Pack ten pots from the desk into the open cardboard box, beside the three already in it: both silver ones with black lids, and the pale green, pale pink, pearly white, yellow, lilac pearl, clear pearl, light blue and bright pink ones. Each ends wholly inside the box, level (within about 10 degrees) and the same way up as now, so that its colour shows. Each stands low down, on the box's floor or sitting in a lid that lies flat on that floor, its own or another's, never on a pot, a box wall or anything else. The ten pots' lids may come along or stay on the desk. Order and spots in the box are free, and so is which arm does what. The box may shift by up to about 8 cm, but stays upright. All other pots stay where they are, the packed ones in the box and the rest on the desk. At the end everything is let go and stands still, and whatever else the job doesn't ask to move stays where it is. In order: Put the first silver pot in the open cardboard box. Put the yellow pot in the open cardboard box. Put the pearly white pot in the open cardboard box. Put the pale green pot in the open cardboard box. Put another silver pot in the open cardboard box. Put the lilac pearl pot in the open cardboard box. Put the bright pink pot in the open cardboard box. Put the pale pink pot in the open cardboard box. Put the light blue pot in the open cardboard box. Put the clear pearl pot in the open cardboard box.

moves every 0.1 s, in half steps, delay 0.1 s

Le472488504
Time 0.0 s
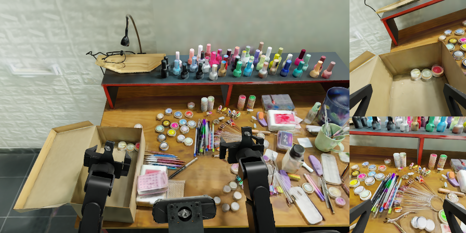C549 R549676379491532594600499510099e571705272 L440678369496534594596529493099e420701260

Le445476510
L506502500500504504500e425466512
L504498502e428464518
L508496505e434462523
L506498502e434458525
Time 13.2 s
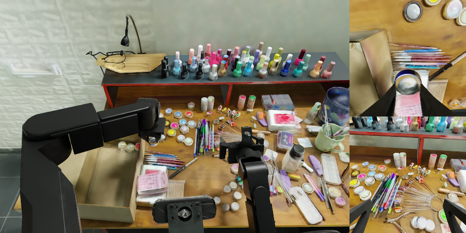C549 R549676379491532594600499510099e571705272 L475684382500600499599500489032e418613341

L500486500
L502488500
L500492500
hold
hold
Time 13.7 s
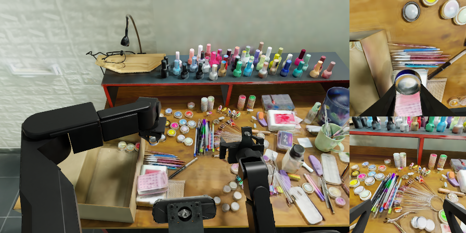C549 R549676379491532594600499510099e571705272 L475683382500600499599500488032e418612341

hold
L496500502
hold
hold
hold
hold
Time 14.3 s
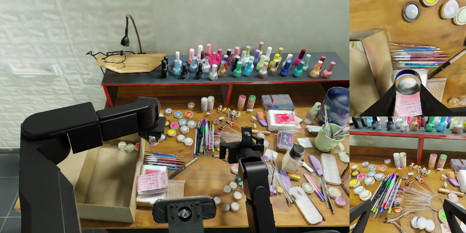C549 R549676379491532594600499510099e571705272 L475683382501600500599499488032e417612340

hold
L491490485
L480478470
L470468453502500500490
L466466445
L469474437500502500490e456466472
L471482435e458468473
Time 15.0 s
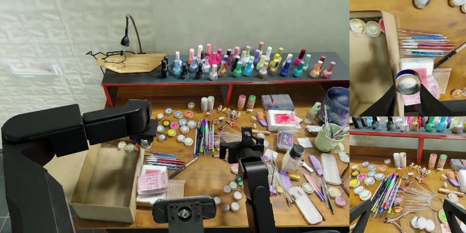C549 R549676379491532594600499510099e571705272 L469677373501600499600499491032e409609336

L465488441504502504490
L461504433
L462514429498500500490
L464520429
L466524429
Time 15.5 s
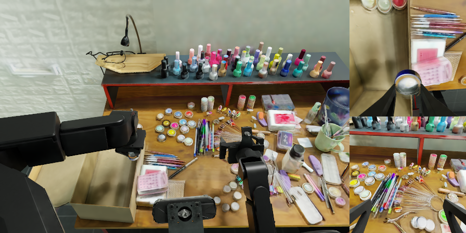C549 R549676379491532594600499510099e571705272 L459675359500600502600500493032e398605328

L468526427496502500490
L466526429
L465528431
L467536435496500500490
L469544437
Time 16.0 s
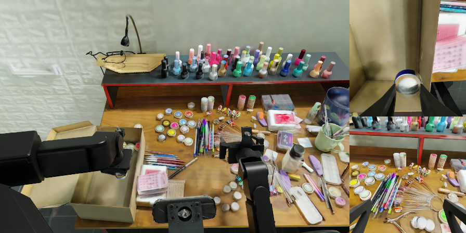C549 R549676379491532594600499510099e571705272 L450679344501600501600499494032e387610319

L476556446
L478564454498500502490
L483574462
L486578469
L491550481
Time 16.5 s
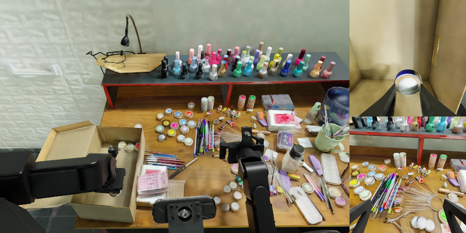C549 R549676379491532594600499510099e571705272 L445692335501600501600499495032e382618314

L491548487
L492550499
L488558495
L490540497
L492532501
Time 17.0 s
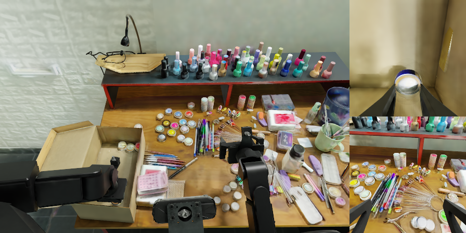C549 R549676379491532594600499510099e571705272 L445702333502600500600498494032e382625313

L494534502
L494538498
L496534500e507510509
L496528502
L496526500
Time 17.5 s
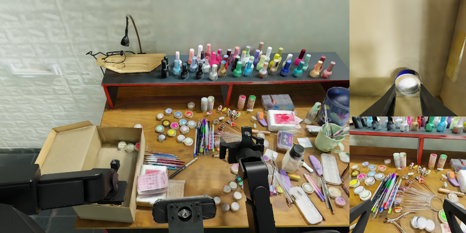C549 R549676379491532594600499510099e571705272 L444707333501600501600499495032e382628313

L500526504
L502526502
L502524496
L504518498
L502514500
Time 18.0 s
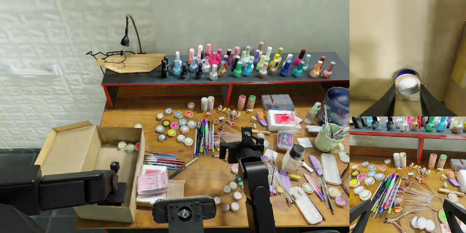C549 R549676379491532594600499510099e571705272 L443709333501600500600499496032e382629313

L502514500
L502514500
L502514500
L504510500
L502506500
hold
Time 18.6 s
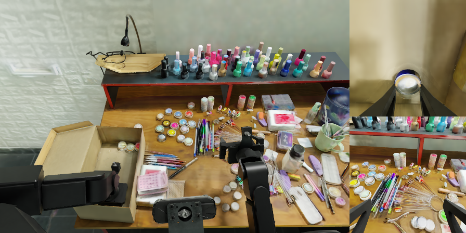C549 R549676379491532594600499510099e571705272 L444710333501600500600499495032e383629313

hold
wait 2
L500500500500500500517
L500500500500500500517
L500500500500500500516
hold
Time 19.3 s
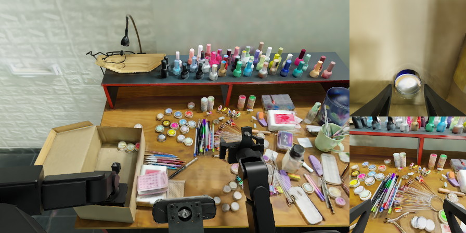C549 R549676379491532594600499510099e571705272 L444711333500600500600500496046e383629314

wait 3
L500478500
L500456500
L507420507
L515390515504502496500
L527382536510506495500
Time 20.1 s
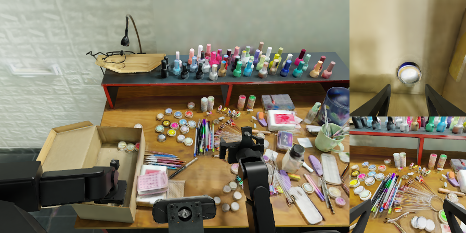C549 R549676379491532594600499510099e571705272 L443703333499600498600501496048e383625315

L536382551510506497500
L545402562510506497500
L550420572512508497500
L539446567506504498500
L534456571508502499500
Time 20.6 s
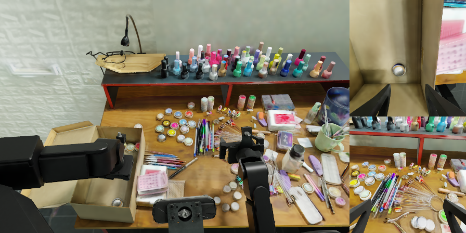C549 R549676379491532594600499510099e571705272 L452682346500600504600500491048e389611321

L535468569508500499500
L536474569506500498500
L536480571508502499500
L536484573508502499500
L534494573508500499500
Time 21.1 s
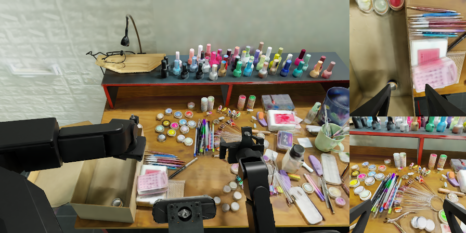C549 R549676379491532594600499510099e571705272 L461678360501600508599500487048e398607329

L534498575508500499500
L534506571508500499500
L533510569508500499500
L533518565506502498500
L531524563506500498500
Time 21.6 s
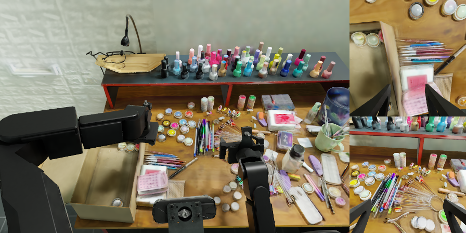C549 R549676379491532594600499510099e571705272 L471679377503599515599499484048e409608336

L529524565506500498500
L529526563504500500500
L527528564504500500500
L529530563506500500500
L525534560504498500500
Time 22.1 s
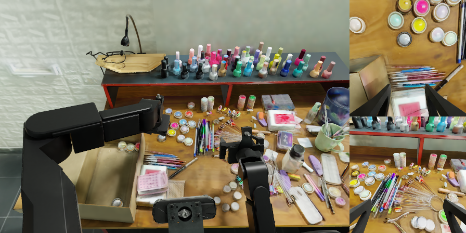C549 R549676379491532594600499510099e571705272 L480685392505598520598499480048e420613342

L525536560504498500500
L523538562504498500500
L523540558504498498500
L507524539
L504526530
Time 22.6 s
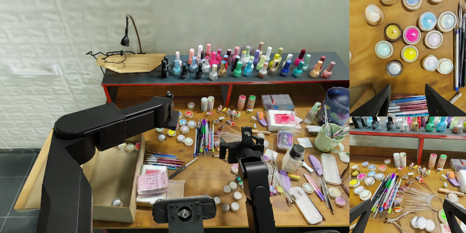C549 R549676379491532594600499510099e571705272 L488694405506597523598499478048e433619346

L508524531502500500500
L512530531
L509522515
L499518514
L493518513
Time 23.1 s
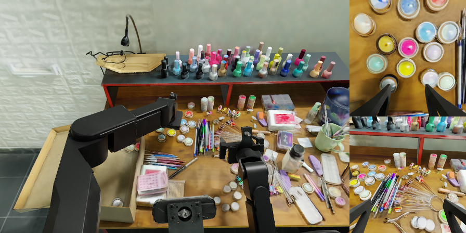C549 R549676379491532594600499510099e571705272 L491700410507597524598499478048e440624347

L497522510
L502520504
L504514504
L500512506502500500500
L499514508
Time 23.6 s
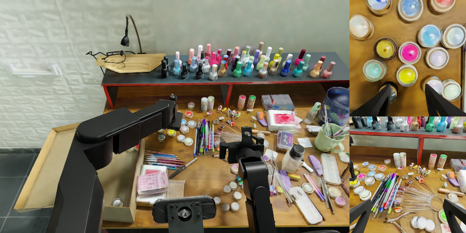C549 R549676379491532594600499510099e571705272 L491704412507597524598499478048e443626347

L500516504
L500508504
hold
hold
hold
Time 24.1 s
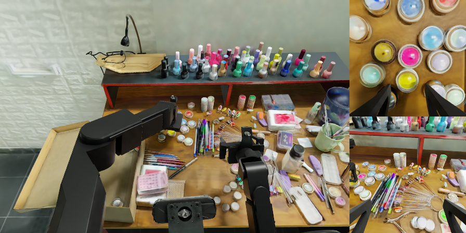C549 R549676379491532594600499510099e571705272 L491707413507597524598499479048e445628347

hold
L498504502
L498510504
L498518502
L500522498
L502520496
L500516500
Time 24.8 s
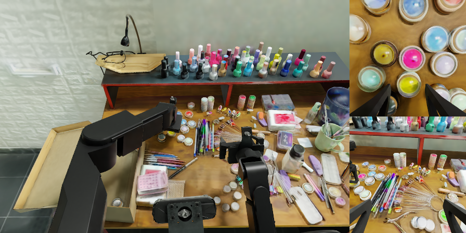C549 R549676379491532594600499510099e571705272 L491709414507597525598499479048e445629347

L500510500
L500508500
L500504498500500500476
L502504498500500500476
L502502498500500500487
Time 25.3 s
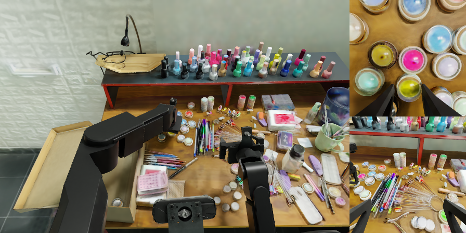C549 R549676379491532594600499510099e571705272 L491711414506597525598499479035e446630346

L502502498500500500493
L502502498500500500493
L502502498500502500493
L502490496500502500470
L502478498
L502456498
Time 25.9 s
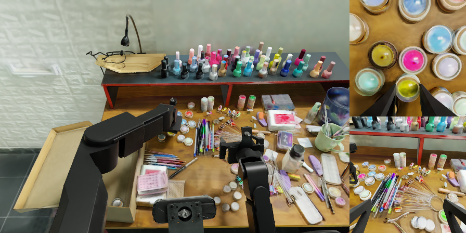C549 R549676379491532594600499510099e571705272 L491711414506597525598499479032e446630346

L502442498
L486412495502500498490
L467398487
L451392464502496496490
L448392448
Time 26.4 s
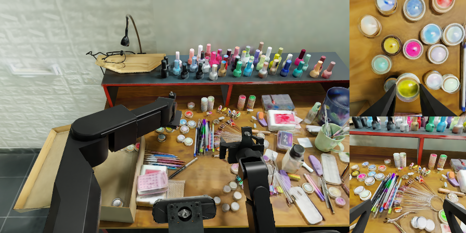C549 R549676379491532594600499510099e571705272 L488698410504597525598501481032e439622346

L457404438500502494490
L461418441500500496490
L481448460
L499470482
L504484494
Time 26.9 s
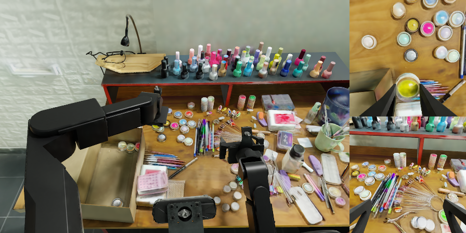C549 R549676379491532594600499510099e571705272 L477682400503597526599501483032e421611342

L502486498
L502486498
L502486498
L502486500
L500490500
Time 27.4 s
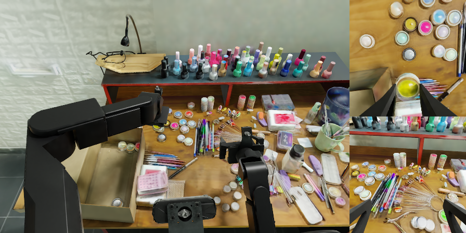C549 R549676379491532594600499510099e571705272 L478682399504597525598500482032e421611342

L496494502
L496498500
L494498502
hold
hold
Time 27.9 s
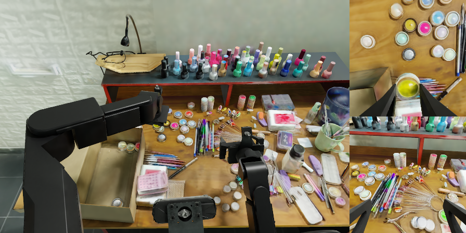C549 R549676379491532594600499510099e571705272 L478681399505597526598500482032e420610342

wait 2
L489490487
L476480474
L463474461500498500490
L460474455500496500490
L462484449
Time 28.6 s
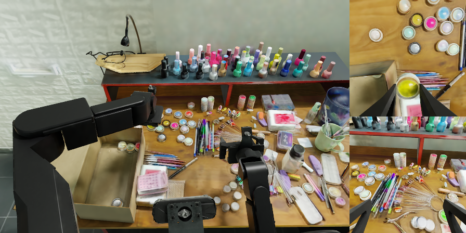C549 R549676379491532594600499510099e571705272 L472677395504597526599500485032e414608339

L462490447500500498490
L458500444
L458506444500498500490
L460514445
L462520445498500500490
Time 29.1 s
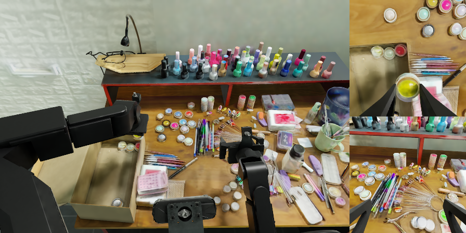C549 R549676379491532594600499510099e571705272 L461675383503597526599500488032e401607331

L458528444498498500490
L456536444498496500490
L461544443
L463542443496500502490
L460542445496498502490
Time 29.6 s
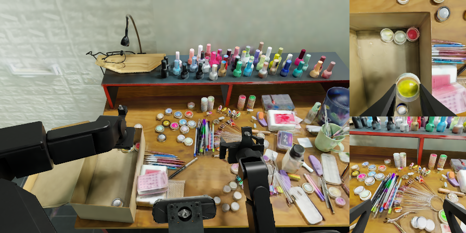C549 R549676379491532594600499510099e571705272 L451679372504596527600499491032e390609322

L458544446
L456550446498498502490
L458552446
L462554447496498502490
L462556447
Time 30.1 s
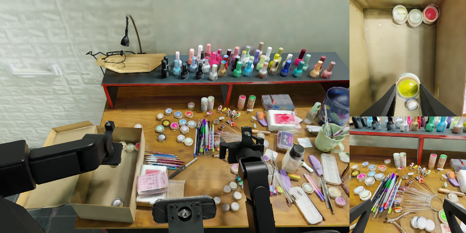C549 R549676379491532594600499510099e571705272 L441687361503596527600499495032e381614313

L466558453
L466562453
L479544466
L484544473
L490544481
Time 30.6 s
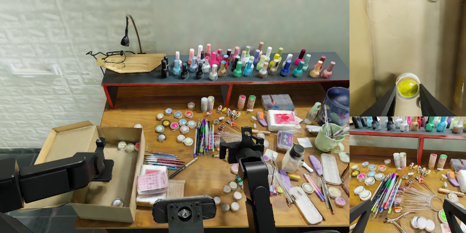C549 R549676379491532594600499510099e571705272 L433696353502596527600499496031e376619306

L484552475
L482538480
L487532493
L490534499
L490538497
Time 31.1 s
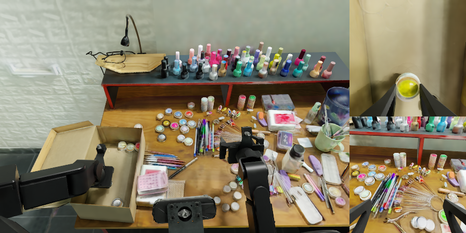C549 R549676379491532594600499510099e571705272 L433702350504596526600498494031e375621304

L490534497
L492532499
L492532497
L494534498
L496530500
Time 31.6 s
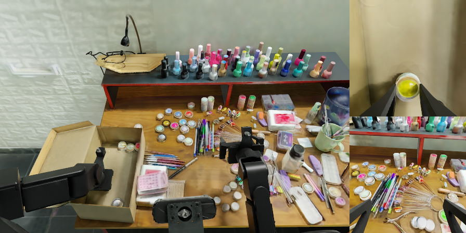C549 R549676379491532594600499510099e571705272 L431707350503596526600498495031e375624304

L498524500
L500518502
L502516500
L502516500
L502516500
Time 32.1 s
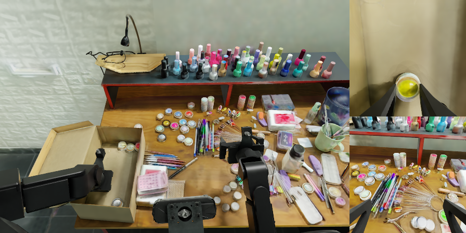C549 R549676379491532594600499510099e571705272 L431708350503596526600498496031e376624304

L500514498
L498508500
hold
hold
hold
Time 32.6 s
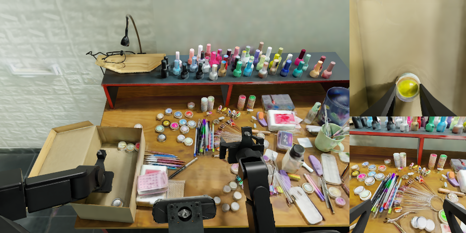C549 R549676379491532594600499510099e571705272 L431710350502597526600499495031e376625305

hold
hold
hold
L500500500500498500518
L502500500500498500518
L502500498500500500516
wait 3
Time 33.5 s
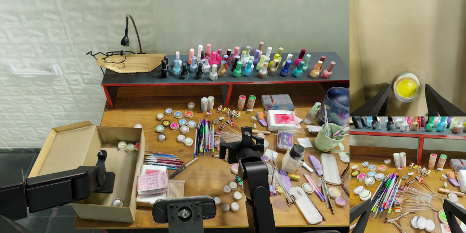C549 R549676379491532594600499510099e571705272 L431710350502597525600499495047e376625305

hold
L500476502
L500454502
L513420509504506498500
L523396516506510498500
L540398531510520497500
L557410543514530497500
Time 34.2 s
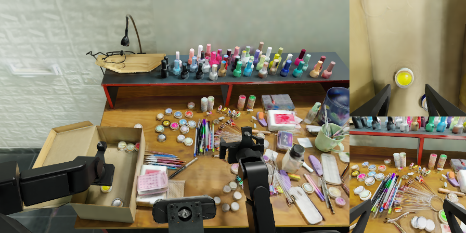C549 R549676379491532594600499510099e571705272 L434697352503597526600500491047e376619306

L559434545514534497500
L567450544512534497500
L553470540510530499500
L548474550512530497500
L546476554512530497500
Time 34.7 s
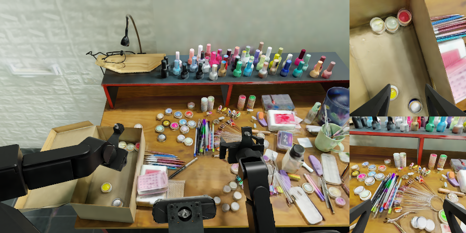C549 R549676379491532594600499510099e571705272 L449684362515593533593498463047e380612311

L545478558512530497500
L549480558512530495500
L549482560512530495500
L547488560512530495500
L549490564515530493500
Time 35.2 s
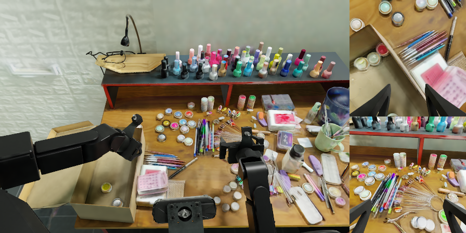C549 R549676379491532594600499510099e571705272 L462681372530589533577498436047e386611318

L549496564513530493500
L547504564511528493500
L547512564509526493500
L545520562507526493500
L543530558507524493500
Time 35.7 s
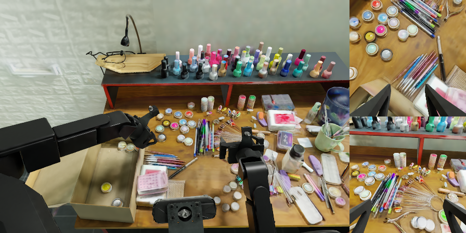C549 R549676379491532594600499510099e571705272 L476681384547583530554499416047e395612327

L541532558507522493500
L542536556505520492500
L540540555502516494500
L538546553502514496500
L536550553502512496500
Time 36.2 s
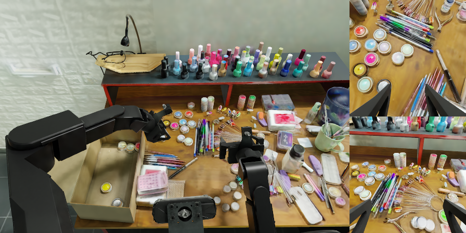C549 R549676379491532594600499510099e571705272 L489688394560577521533500406047e410618337

L517534538
L507534533
L508534525
L510544525
L515532507
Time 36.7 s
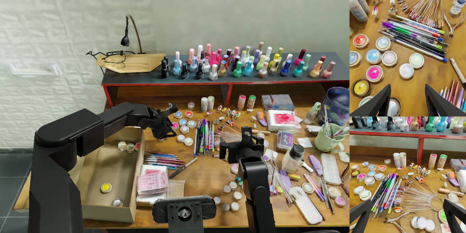C549 R549676379491532594600499510099e571705272 L495696402562576520530500405047e421623342

L508528505
L497526508
L498530506
L504528500
L504524500
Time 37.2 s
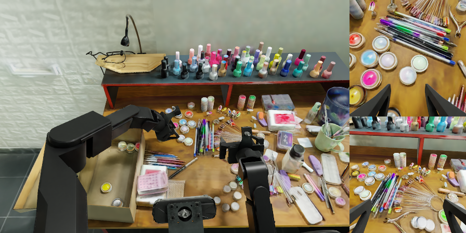C549 R549676379491532594600499510099e571705272 L497701404562576520530500405047e426626343

L502522502
L500524502
L502524502
L502518500
L500510498
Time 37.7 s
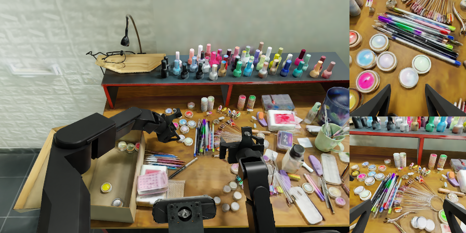C549 R549676379491532594600499510099e571705272 L498705405562576520530500405047e429629344

L498506498
L498506498
L498506498
L498506498
L498506500
L498504500
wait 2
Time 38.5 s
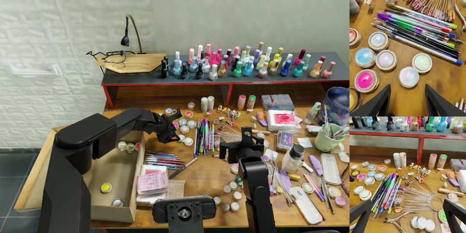C549 R549676379491532594600499510099e571705272 L497705405562576520530500405047e429629344

hold
L502510498
L502520498
L502526498
L504524500
L507516507
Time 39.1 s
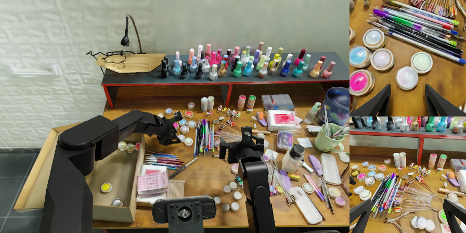C549 R549676379491532594600499510099e571705272 L498709404562576519530500405047e431631344

L513510509
L517504509
L517502507
L509500507
L504500504
